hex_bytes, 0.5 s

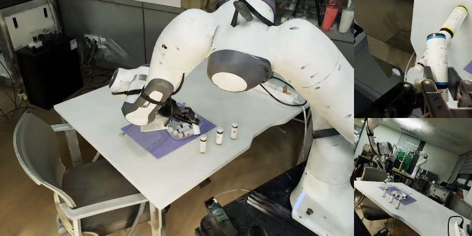R 62 689 953, 75 63 21, -60 53 60, 23. Camera 836, 0 58 82, 100 0 0

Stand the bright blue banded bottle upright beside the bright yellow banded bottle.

9F085581F883788C78FFE
